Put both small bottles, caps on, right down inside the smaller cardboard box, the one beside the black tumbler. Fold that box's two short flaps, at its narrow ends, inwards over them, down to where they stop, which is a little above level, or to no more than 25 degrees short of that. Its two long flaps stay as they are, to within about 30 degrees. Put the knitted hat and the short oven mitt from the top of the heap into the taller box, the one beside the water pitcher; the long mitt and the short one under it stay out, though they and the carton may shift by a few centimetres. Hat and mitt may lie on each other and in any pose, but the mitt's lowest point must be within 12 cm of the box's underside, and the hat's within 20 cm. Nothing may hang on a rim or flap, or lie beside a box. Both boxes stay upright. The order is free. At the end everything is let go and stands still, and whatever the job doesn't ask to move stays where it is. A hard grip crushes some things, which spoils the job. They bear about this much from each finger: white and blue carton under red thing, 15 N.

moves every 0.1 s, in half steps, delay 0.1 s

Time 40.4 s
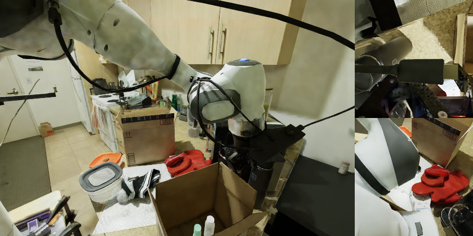C521 R560583344526596513411529464052e432480325

R440530477
R430528478
R432534483
R441538489
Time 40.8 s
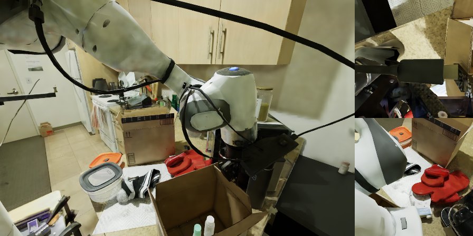C521 R553587340527596513412529464052e429477323

R451540494
R468532499
R480530500
R488526501
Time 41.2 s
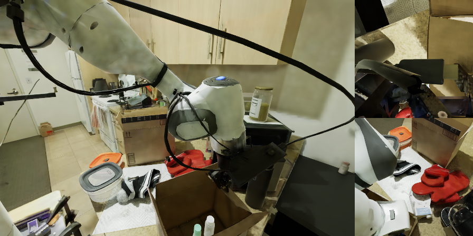C521 R546592338526596513412529464052e426475321

R492526501
R492526501
R494528500
R496528498
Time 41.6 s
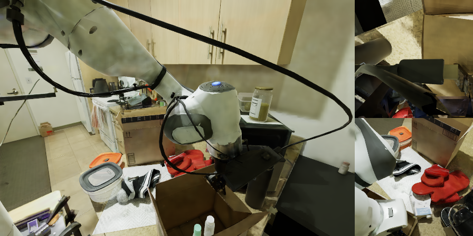C521 R544594338526595514412530464052e426475321

R498528498
R500524498
R504520498
R506516498
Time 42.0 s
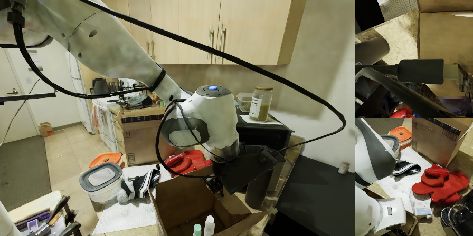C521 R543596338527595514412530464052e426475321

R508514497
R508514497
R508514497
R508514497
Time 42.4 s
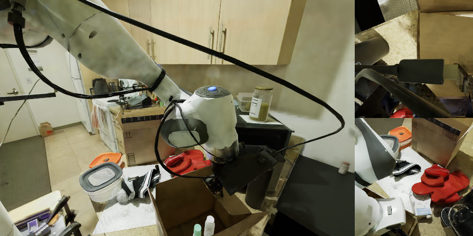C521 R543596338527595514412530463052e426475321

R506512498
R506508500
R504504500
hold
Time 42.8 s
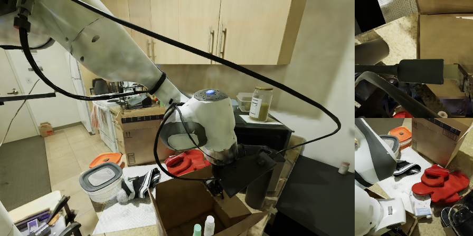C521 R543598338528595513412531463052e427476322

R504498502
R504496502
R504496502
R504496502
R502498502
hold
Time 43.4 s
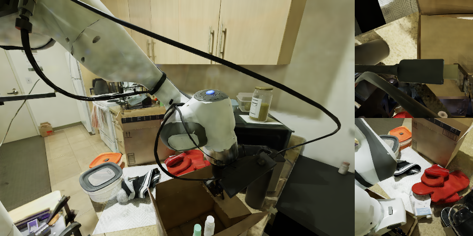C521 R544598338528595513413531463052e427476322

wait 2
R504454504
R510408505
R496372500498500504500
R475350492498502506500
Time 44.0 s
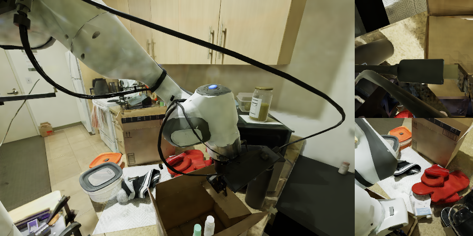C521 R546593338529595513413532462052e426475321

R438386479499504510500
R409430467497506512500
R388472457495506514500
R401496466497506512500
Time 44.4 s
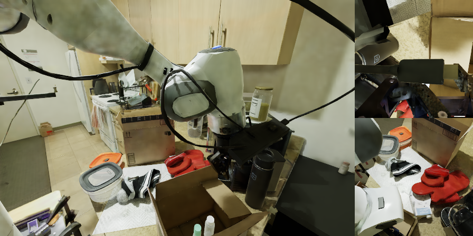C521 R543576336527596512413529461052e417470314

R397504468497504512500
R393502467497504512500
R384500461495504514500
R403496470499504510500
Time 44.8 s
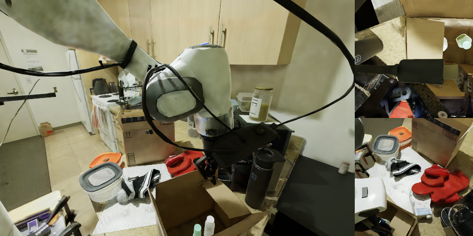C521 R532577331522597509411524460052e411466308

R401494468499504510500
R395496466499504510500
R386498459497504512500
R405496466497504508500
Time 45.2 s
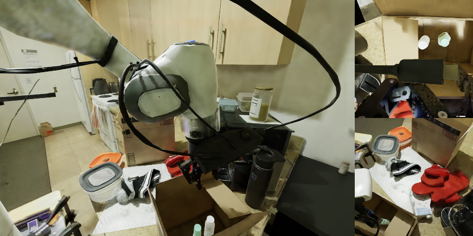C521 R521578327517598507410519460052e404464301

R405494464499506508500
R399496462497506508500
R390498457497506510500
R409496467497504508500
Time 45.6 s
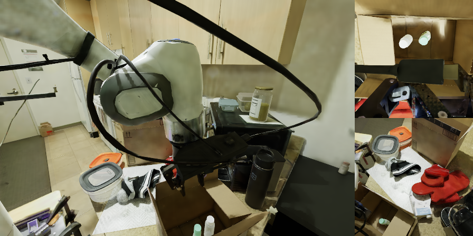C521 R510578322512599506410514460052e397464294

R407494467497504506500
R403494466495504506500
R392496459495504508500
R411496467495504506500
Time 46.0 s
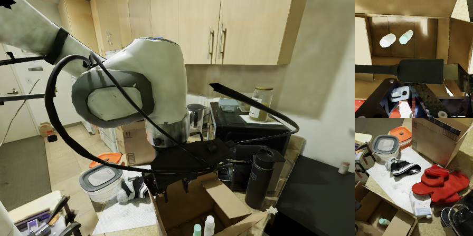C521 R499578318508600504409509459052e389464288

R409496465497506506500
R405496464495506506500
R394498456493506507500
R415498465494504504500
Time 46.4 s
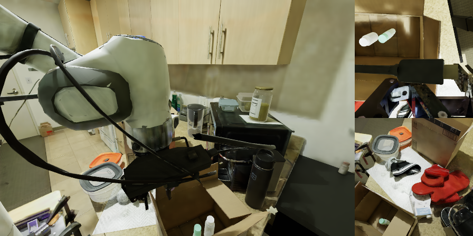C521 R488579313502600503409503459052e380465282

R425520470494504502500
R432546473494504502500
R444550476494504500500
R479550490494506498500
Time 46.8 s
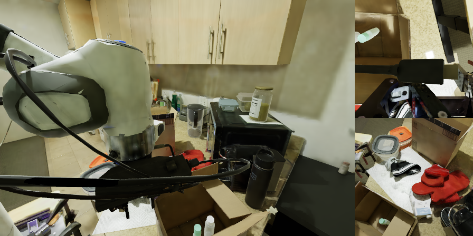C521 R478582310499600502409500459052e374467279

R514544503496506496500
R541530513496506496500
R558524519496506498500
R568522525496506500500
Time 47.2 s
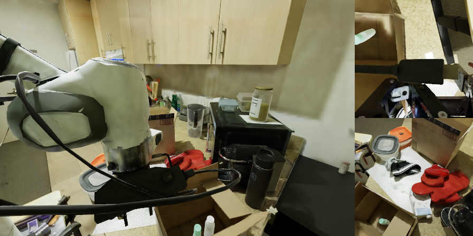C521 R478587310500600501409500459052e377466281

R577522528496506500500
R572530524
R564536519
R551536514
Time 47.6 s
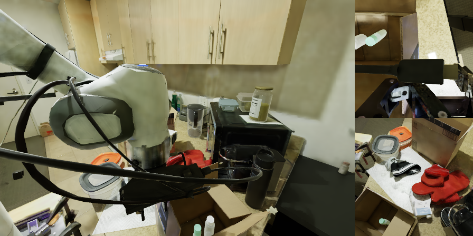C521 R487589315500600501408500461052e387464287

R537528507
R528524504
R520522502
R518522503
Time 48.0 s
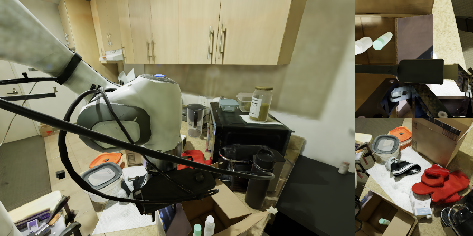C521 R492593316499600500408499461052e396464293

R516522503
R514522503
R514520503
R512520503
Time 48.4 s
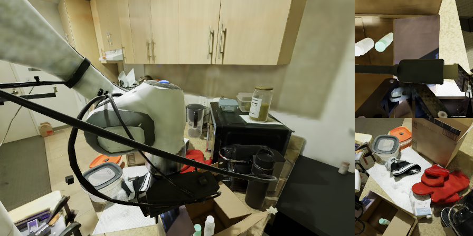C521 R494596317499600500408499461052e399464296

R510514501
R508510499
R506506500
R504504500
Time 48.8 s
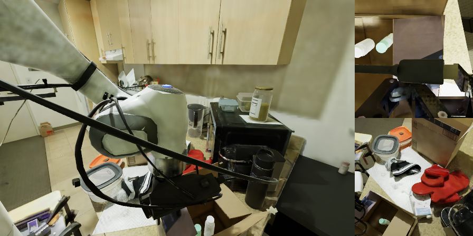C521 R495598317499600500408499461052e401464297

R504502500
hold
hold
hold
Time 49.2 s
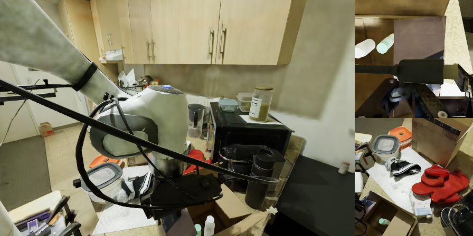C521 R495598317499600500408499461052e401464298

hold
hold
R496454496500500500505
R490406495500500500505
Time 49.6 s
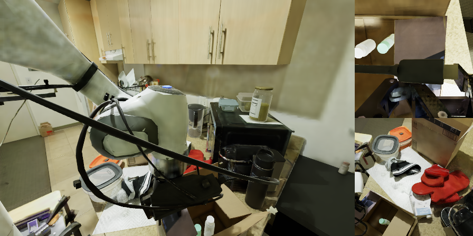C521 R496598317500600500408500461053e401464297

R491376519502506502500
R489358543506514503500
R495392567506522505500
R499432582507526507500
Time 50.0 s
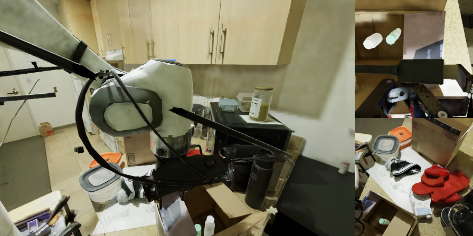C521 R497584321499600502407500462057e396464293

R504472592505530510500
R502492572501524510500
R508500572499526512500
R512502573501528512500
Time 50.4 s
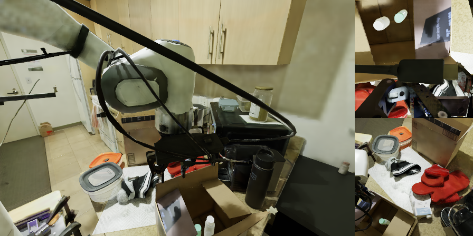C521 R498578333498600508404500472057e396464294

R517498585503530514500
R512498567501524512500
R514498571501526512500
R514498575501528512500
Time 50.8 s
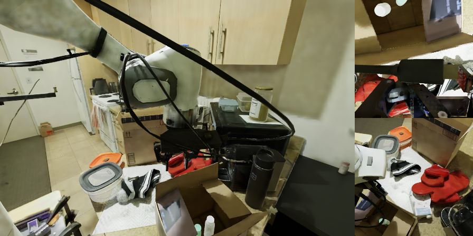C521 R501578345495599512402497482057e401464301

R515496587503530514500
R512496571501524512500
R512498573501524512500
R512500577501526512500
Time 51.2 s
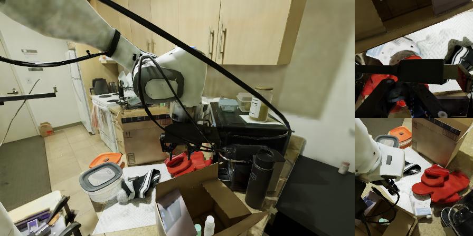C521 R504578356493598516400494493057e406465307

R515500587503530514500
R510500571501524512500
R512506573501524514500
R512512577503526514500
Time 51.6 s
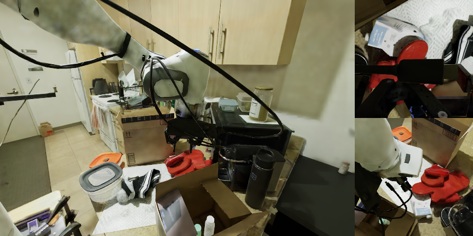C521 R507578368492598521400491503057e410467314

R515516587505530516500
R512514569503526514500
R512522571501524512500
R512530573501524512500
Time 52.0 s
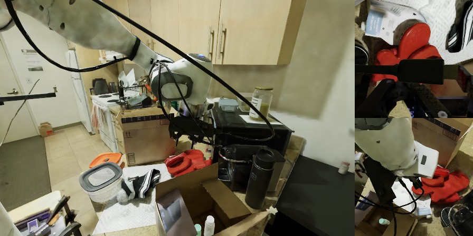C521 R509580379491596525402487513057e414470320

R515534583503526512500
R514530569503522510500
R516540569503522510500
R518546571503524510500
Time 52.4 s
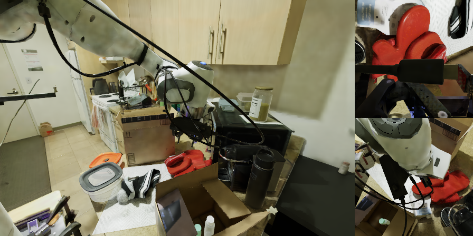C521 R511584390489595529404483521057e418473327

R520554577503526510500
R517546561503522508500
R517550563503522508500
R517552567503524510500
